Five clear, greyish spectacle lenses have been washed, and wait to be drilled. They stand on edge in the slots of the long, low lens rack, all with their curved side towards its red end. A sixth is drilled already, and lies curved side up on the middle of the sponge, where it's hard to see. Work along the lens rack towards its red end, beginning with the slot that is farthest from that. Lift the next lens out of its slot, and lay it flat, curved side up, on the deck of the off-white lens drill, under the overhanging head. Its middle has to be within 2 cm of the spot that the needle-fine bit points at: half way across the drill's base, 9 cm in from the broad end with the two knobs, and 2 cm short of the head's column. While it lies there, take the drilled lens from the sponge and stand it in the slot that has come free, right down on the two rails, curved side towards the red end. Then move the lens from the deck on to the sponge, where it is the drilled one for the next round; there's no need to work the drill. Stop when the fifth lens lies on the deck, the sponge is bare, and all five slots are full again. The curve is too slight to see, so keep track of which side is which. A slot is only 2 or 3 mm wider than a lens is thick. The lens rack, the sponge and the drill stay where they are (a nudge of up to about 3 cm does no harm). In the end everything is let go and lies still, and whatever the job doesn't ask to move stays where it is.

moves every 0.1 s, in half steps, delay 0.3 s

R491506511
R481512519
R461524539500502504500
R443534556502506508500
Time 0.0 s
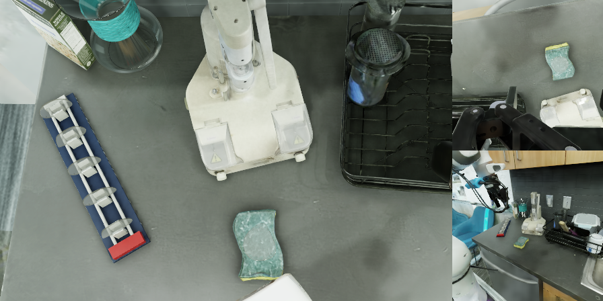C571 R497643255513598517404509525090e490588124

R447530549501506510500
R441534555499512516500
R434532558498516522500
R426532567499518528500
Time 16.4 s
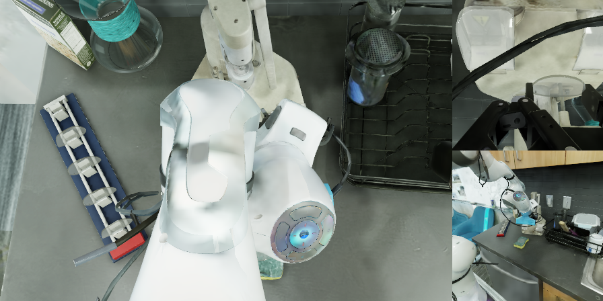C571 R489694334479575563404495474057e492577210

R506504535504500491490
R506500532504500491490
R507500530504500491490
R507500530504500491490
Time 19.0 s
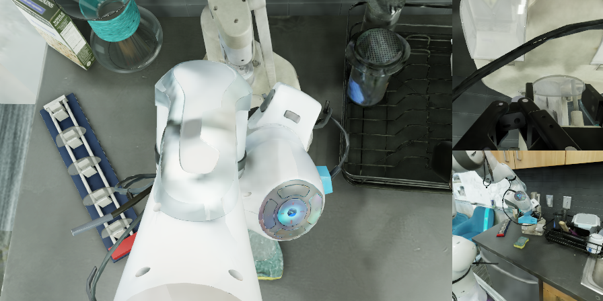C571 R490695340483575564403500474057e491580215

R496506509
R495514516
R496514517
R495518523
R496522528
R497526531
R497530531
R498532532
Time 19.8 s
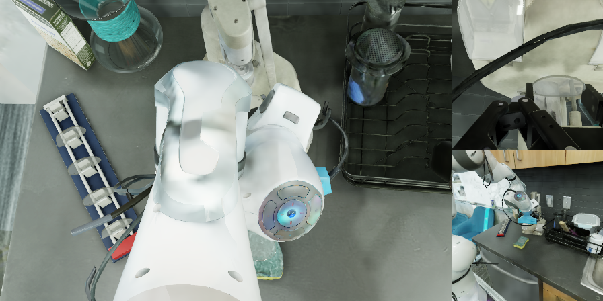C571 R490696340482574564403500474057e491580215

R499532531
R501530529
R502526527
R503522525
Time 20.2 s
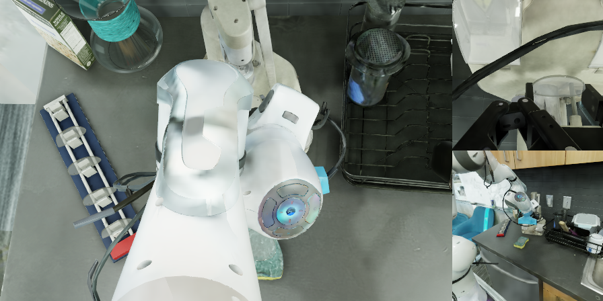C571 R489698340482575564403499474057e490581217

R503518525
R503516525
R504516524
R504516524
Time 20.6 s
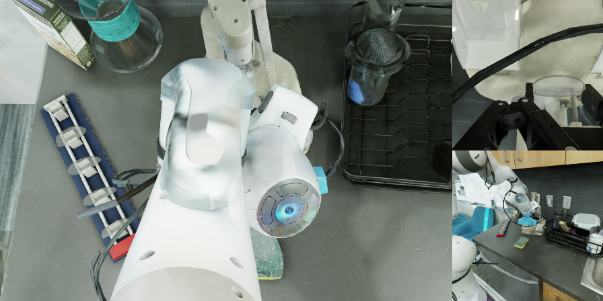C571 R489699341482575564403499474057e490582218

R503516521
R504512517
R503508509
hold
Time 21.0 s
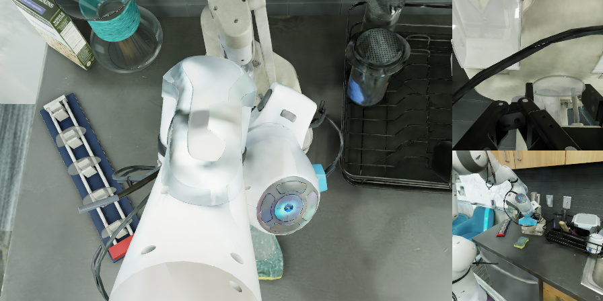C571 R489700342482574564404499474057e490583220

R499496497
R497494493
R497494493
R497494493
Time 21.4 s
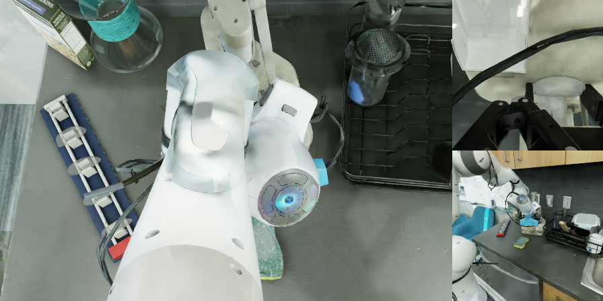C571 R490702344483575564403500474057e489584222

R497494493
R497494493
R499494494
R499496494
R502496494
R502496494
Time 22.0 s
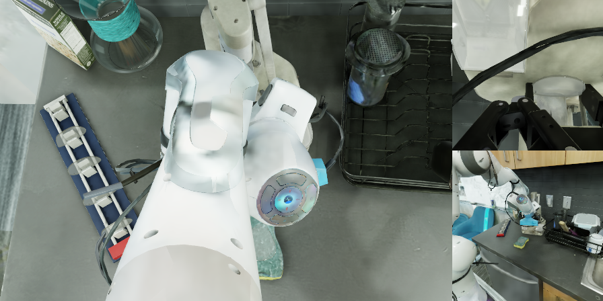C571 R489702344483575564404500474057e489584222

R500498493
R500500493
R499500494
hold
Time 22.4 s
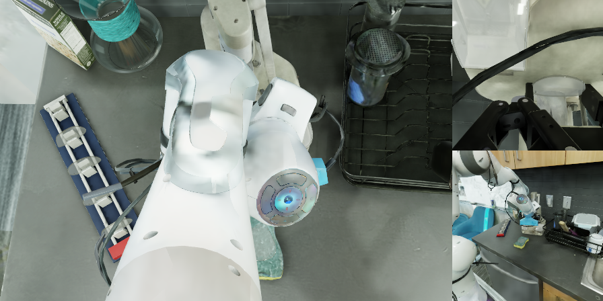C571 R489701344483574565404500474057e489584221

hold
hold
hold
R499500502500500500525
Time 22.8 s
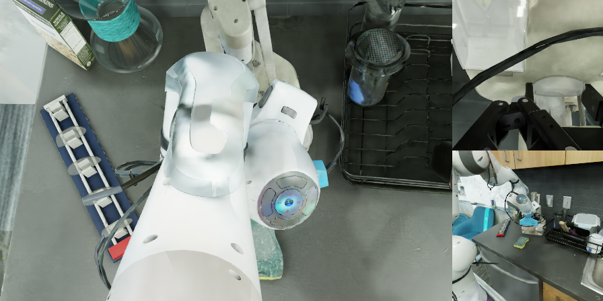C571 R489701343483575564404500474057e489584221

R499500502500500500525
R499500502500500500525
R499500502500500500519
R501488498500500500506
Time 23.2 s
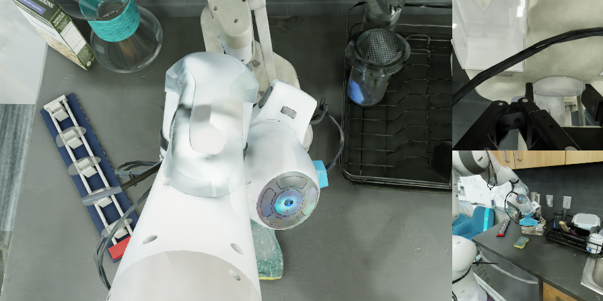C571 R489701343483575564404500474063e489584221

R502476494
R506462473
R511452450500498500500
R512462422498494499500
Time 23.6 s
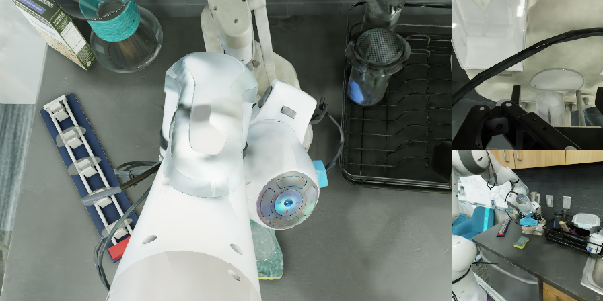C571 R489700344482574565403500474082e490583219

R513476402498492499500
R512488400498490499500
R508502398500488500500
R505508399501486498500
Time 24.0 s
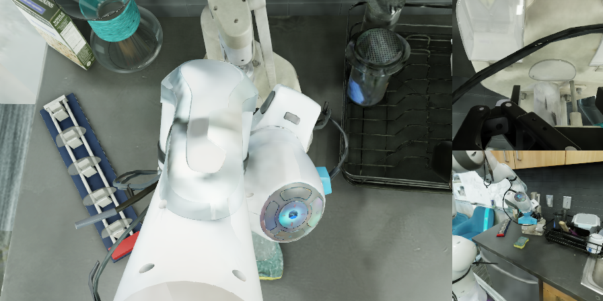C571 R490695336482574565404499474082e491579213

R505510411503488499500
R504510412503488499500
R504510412503488499500
R505506429503490499500
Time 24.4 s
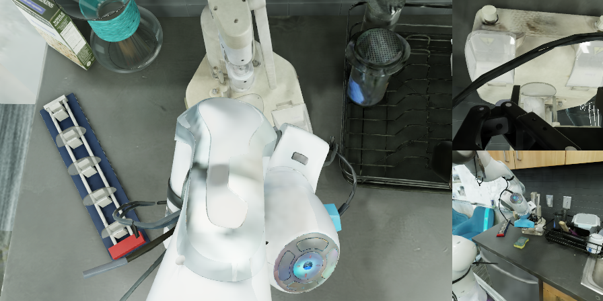C571 R491697322479575562405499469082e493575204

R504506427506490499500
R505508425506490499500
R506510421506490499500
R508508424506490499500
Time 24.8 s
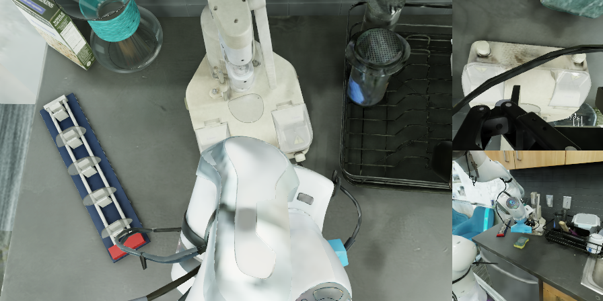C571 R491700310476576561406498465082e495572197

R508500446506492499500
R508498455506492499500
R507498464507494500500
R508498469506494499500
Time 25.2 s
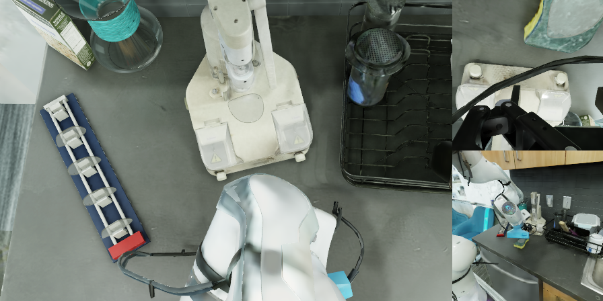C571 R491703298474576559408498462082e497571191

R510500473507496497500
R511500479507496497500
R509498482507496497500
R509498487506498499500
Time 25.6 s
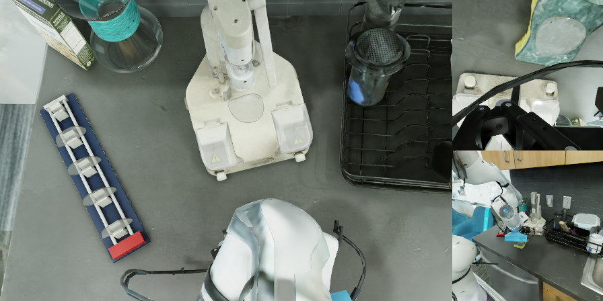C571 R490705293472576559409498460082e497570188

R510500492506498499500
R510504499507498497500
R511506502507498497500
R513504506507500497500
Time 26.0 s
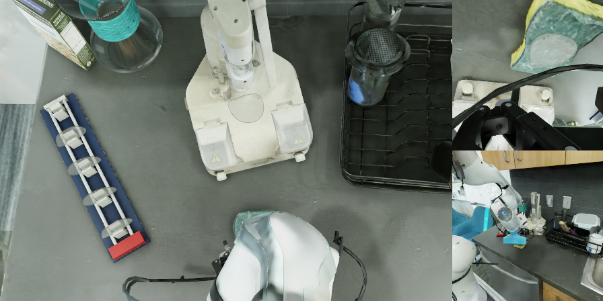C571 R490706289471576559409498459082e498570186

R512502508
R512500508
R511500509
R511500509
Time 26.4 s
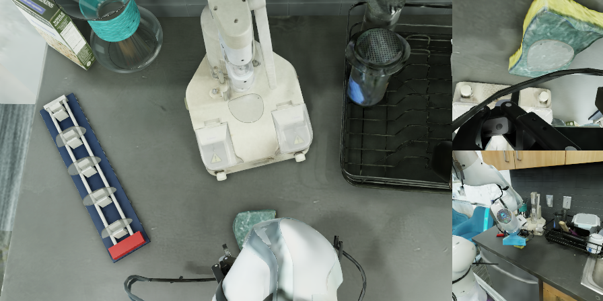C571 R490707289471575560409498459082e498570186

R511500509
R509500508
R507502507
R503502507
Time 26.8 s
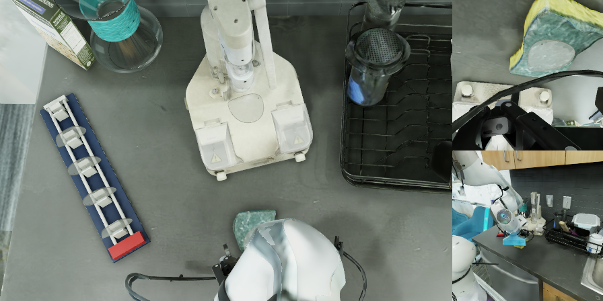C571 R491707289472575560409499459082e498570186

R500502504
R498502503
R498502503
R498504503
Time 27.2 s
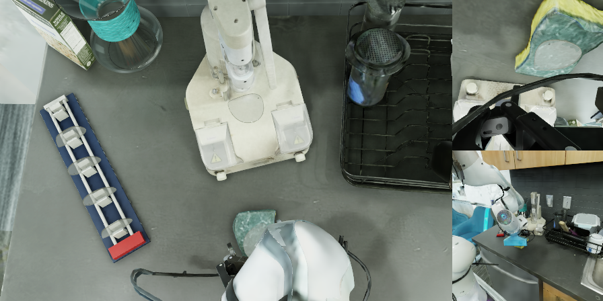C571 R492707289472574561409500459082e498570186

R499504502
R502504501
R502504501
hold
